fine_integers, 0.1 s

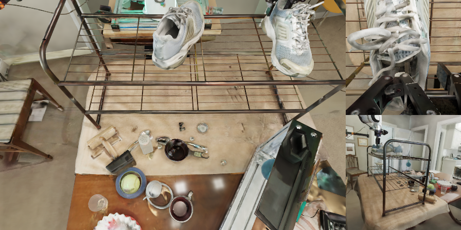R 395 365 395, 0 0 -100, -1 -100 0, 43. Camera 908 65 739, -45 0 -89, 0 100 0
39510,36518,39468,-31389,85,28,4327

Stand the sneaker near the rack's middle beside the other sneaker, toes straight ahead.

39724,36213,43640,-31426,102,55,4238
